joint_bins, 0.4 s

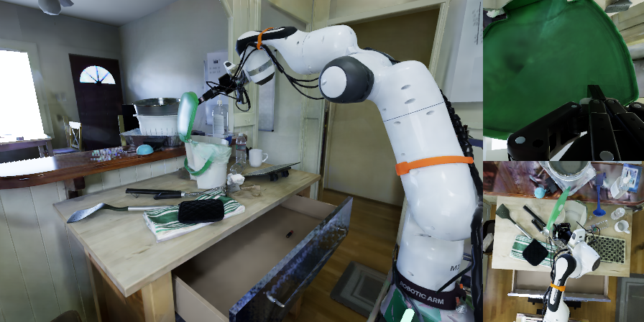R joints 7 24 -22 -71 67 114 -78, 801 35 389, 55 66 -51, -76 65 3, 0. Camera -3 635 403, 66 -71 -26, -73 -68 0

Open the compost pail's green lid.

131 130 129 131 128 131 132 2
